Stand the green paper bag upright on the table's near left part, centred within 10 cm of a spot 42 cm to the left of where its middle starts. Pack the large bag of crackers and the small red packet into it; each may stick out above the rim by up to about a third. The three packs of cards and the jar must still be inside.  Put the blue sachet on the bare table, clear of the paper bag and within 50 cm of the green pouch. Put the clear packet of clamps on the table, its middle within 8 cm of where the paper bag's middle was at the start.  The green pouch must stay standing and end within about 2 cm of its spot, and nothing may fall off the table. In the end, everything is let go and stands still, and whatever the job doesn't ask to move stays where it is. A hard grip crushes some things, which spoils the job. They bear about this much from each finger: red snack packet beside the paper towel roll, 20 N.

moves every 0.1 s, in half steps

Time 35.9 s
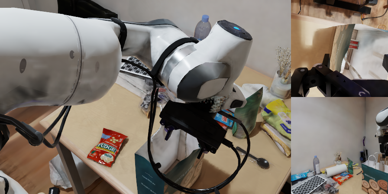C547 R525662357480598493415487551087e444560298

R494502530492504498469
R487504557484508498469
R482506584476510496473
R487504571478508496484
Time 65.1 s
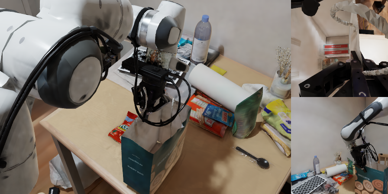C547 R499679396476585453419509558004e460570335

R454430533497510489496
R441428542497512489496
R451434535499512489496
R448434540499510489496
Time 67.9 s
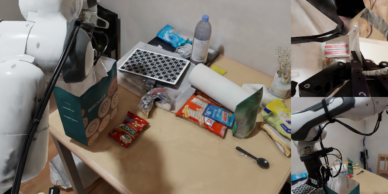C547 R439677445481585451414510550004e449590364

R463494544499508489496
R468494543499508489496
R473490538499508487496
R485490527499508487496
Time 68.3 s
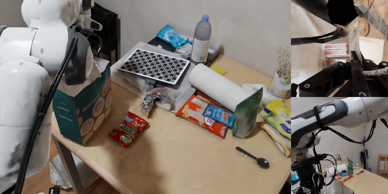C547 R432683450481585451413509548004e447596369

R498486516499510487496
R506482510499510487496
R513482506500510485496
R513486506499510487496
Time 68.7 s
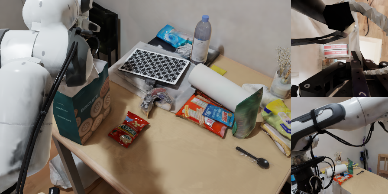C547 R430685452481585451413509549004e446599370

R514488504499510487496
R515492504499510487496
R515498504499510487496
R518504503499510487496
R518504503499508487496
R518504503499508487496
R518504503499508487496
R520504503499510487496
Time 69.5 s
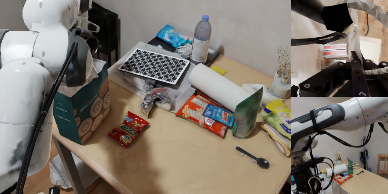C547 R430685452481585451413509549003e446600371

R520502501499510487496
R520502501499510487496
R520502501499510487496
R518500501501508488496
R518500501501506488496
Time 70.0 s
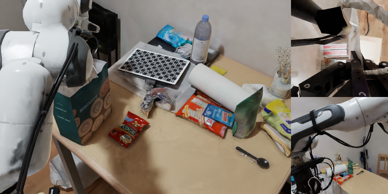C547 R430686452481585450414510550003e446600371

R518500501501506490496
R516498500501504490496
R510496501502502494496
R504494501
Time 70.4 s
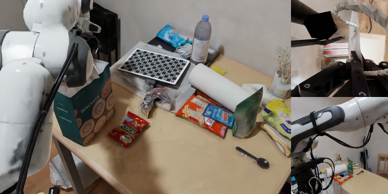C547 R432687452483585450415513552003e446600371

R504494501
R502494501
R502494501
R500494500
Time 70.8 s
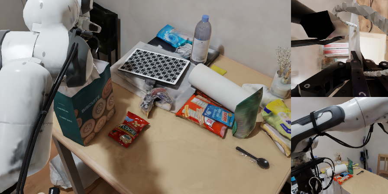C547 R432687452484585451416514552004e446600371

R500494500
R498494499
R498494499
R496494499
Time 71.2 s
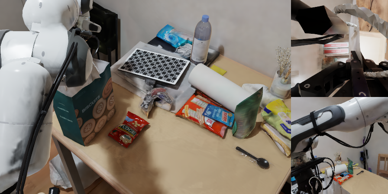C547 R433687452484586451416514552004e446600371

R496494499
R496494499
R496494499500500500540
R496494499500500500540
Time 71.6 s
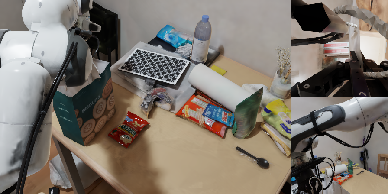C547 R433686452485586451416514552011e446599371

R496494499500500500537
R497500497498500501527
R497508495498502501517
R498512493498502501508
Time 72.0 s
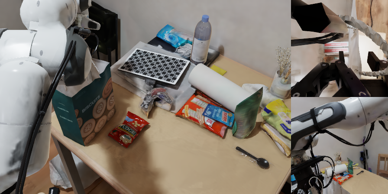C547 R432685452485586452416514552044e445598370

R497510495
R498506499
R497502503
R497500505
R497500505
R497500505
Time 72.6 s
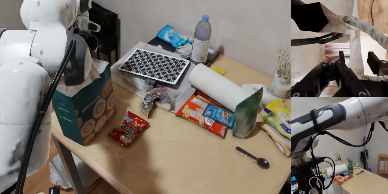C547 R432686452485586451416515552044e445598370

R497500505
R497470503512500493500
R498440501525500484500
R500414494534500474500
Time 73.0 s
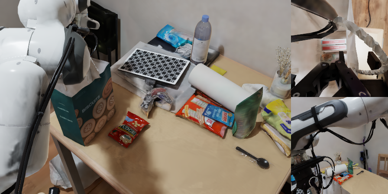C547 R432683455486590458417513554044e445594367

R503396480540498467500
R533402469536496466514
R561418465533496469514
R592450464523496477510
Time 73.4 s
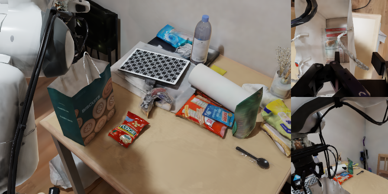C547 R435668455499597476419513557057e442580355

R608480469515498483500
R612498474509496488500
R583506483504492493500
R580506486503490495500
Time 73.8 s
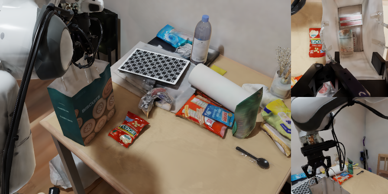C547 R449667452503598481421514560057e444575348

R581502491505490495500
R591498491506490493500
R573496490506490493500
R577498491506490493500
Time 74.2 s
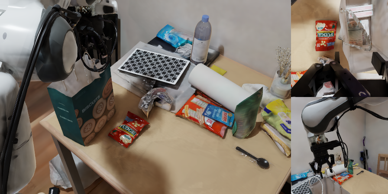C547 R460667452504599484422513561057e446574347

R579502492506490493500
R591506491506488493500
R572506492503488495500
R574510493503490495500
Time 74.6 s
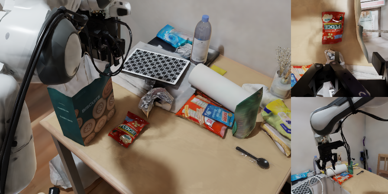C547 R472669451505599487422512561057e449573345

R578514494506490493500
R588520496508490492500
R570516494506488493500
R572520494506488493500
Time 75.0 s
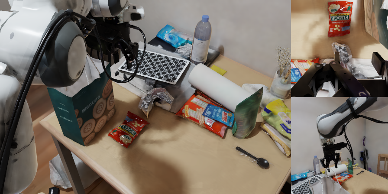C547 R483672451507599491422511561057e451573345

R573524497506488493500
R583530497506490491500
R567524497504490493500
R568532500504490493500
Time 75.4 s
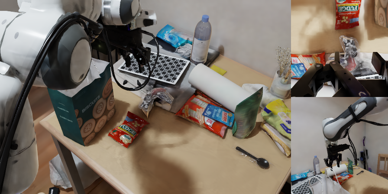C547 R493675450509599495422510562057e453573345

R572538503506488493500
R584544504508488492500
R567536503504488493500
R570538502504488493500
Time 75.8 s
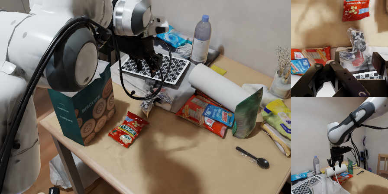C547 R504680450511599499422509562057e456575345

R571540506504488493500
R581544507506488493500
R565536505503490495500
R569540506503490495500
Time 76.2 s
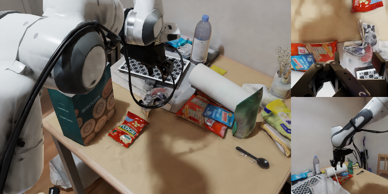C547 R514685450512599503422508562057e459577347

R570542508506490493500
R580546511508488494500
R562538508505488495500
R564540507503490495500
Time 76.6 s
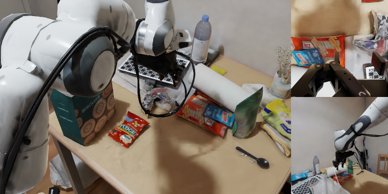C547 R525691450515599507422507562057e463579349

R568540510505490495500
R577544514507490496500
R562536515505490497500
R566540516505490497500
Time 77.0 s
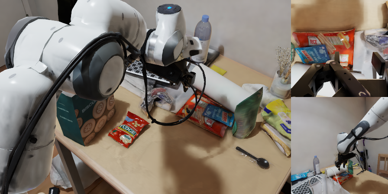C547 R534696449517598510422507562057e467582350

R571542521507490498500
R581546522507488496500
R565538521505490497500
R567542520505490497500
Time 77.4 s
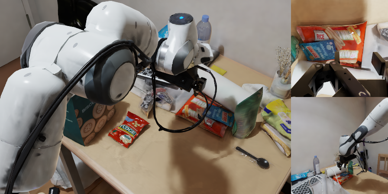C547 R544701448519597514422506562057e472586352

R570544523507490496500
R576544524509488496500
R564540523507490498500
R558538522505490497500
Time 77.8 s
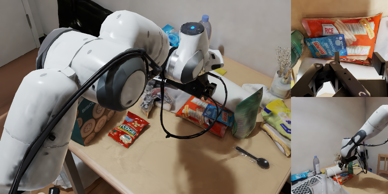C547 R555706448521596518422505562057e477591354

R547532525505490497500
R540528527504488499500
R535526526504488499500
R531524523504490499500
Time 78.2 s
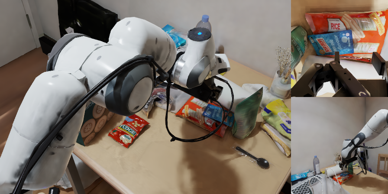C547 R560710449521596520422505562057e480595355

R527522522504490499500
R523520523504490499500
R519518522502490501500
R519518522502490501500
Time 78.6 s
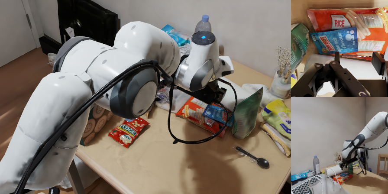C547 R564711449522595521422504562057e482597355

R520516520502490501500
R513514520502490501500
R509512519502490501500
R503510519502490501500
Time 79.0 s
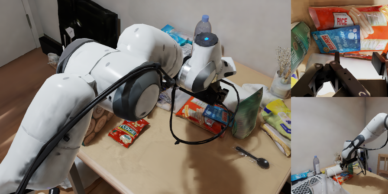C547 R566712449522595522422504563057e484599355

R501510519500490500500
R502510517500490500500
R502510517500490500500
R502508515500492500500
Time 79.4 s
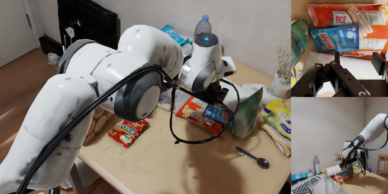C547 R566713451522595523420504560057e484600356

R502506509500494500500
R501504504
hold
hold
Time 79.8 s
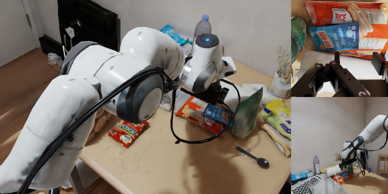C547 R566714452521595523419504559057e485601356

R499498498
R497498497
R497498497
R497498497
R497498497
R497498495
R497498495
R509520513498500501500
R519544530495500503500
R528560543495500503500
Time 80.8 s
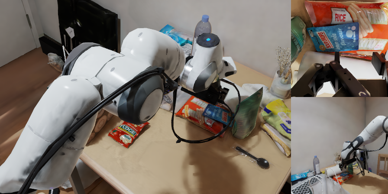C547 R567715453520595522419504559057e486604357

R529558545
R531558546498500501500
R527552545
R526544542
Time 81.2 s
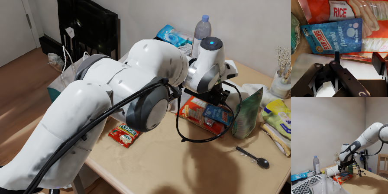C547 R570723457519596521419503559057e489614360

R523538539498500499500
R520532534
R517526529498498499500
R514524526
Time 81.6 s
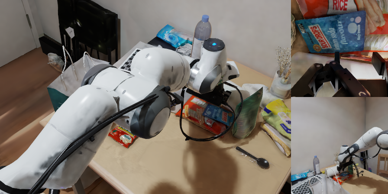C547 R572727460518596520419503559057e490622362

R512522526
R510522523498500499500
R508522523
R507518519
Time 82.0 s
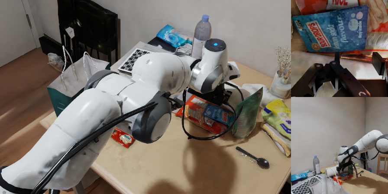C547 R574729462518596520419503559057e491627363

R504514516
R501510513
R499508510
R498506508
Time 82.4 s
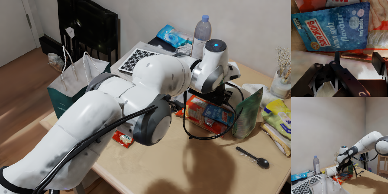C547 R574730463518596520419503559057e491629363

R498506508
R498506506
R499504504
hold
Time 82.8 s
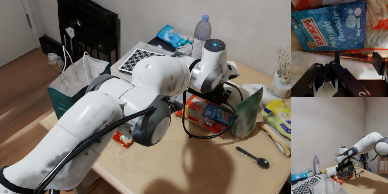C547 R574731464518596520419503558057e491631364

R502500499
R503498497
R503498497
hold
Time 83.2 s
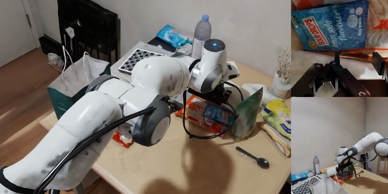C547 R574731464518596520419504558057e491631364

hold
hold
hold
R498514499
R497528497
